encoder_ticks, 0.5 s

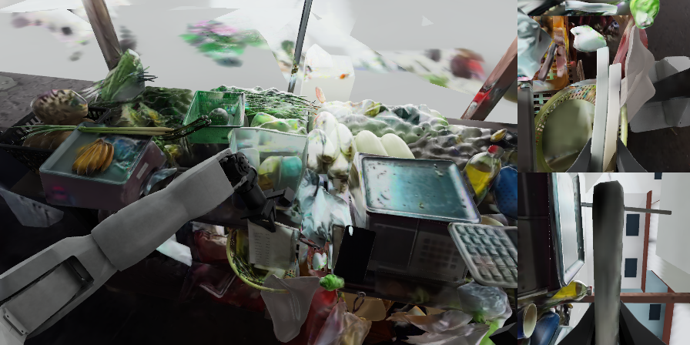R joints 56 -45 -25 136 44 -5 -6, 396 -350 245, 97 22 -1, 1 0 100, 16. L joints 35 40 -48 -92 -1 28 83, 526 95 64, -24 -54 -81, -97 15 18, 14. Torso joints -88. Base. Head 10 47. Camera 145 70 685, 68 11 -73, 17 -98 1
2684,1537,1767,3599,2548,1989,1976,16,2450,2500,1504,1006,2037,2372,2991,14,-88,0,0,2048,2161,2581

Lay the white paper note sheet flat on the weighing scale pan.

2684,1537,1767,3599,2548,1989,1976,0,2454,2502,1504,1005,2042,2372,2987,0,-88,0,0,2048,2161,2581
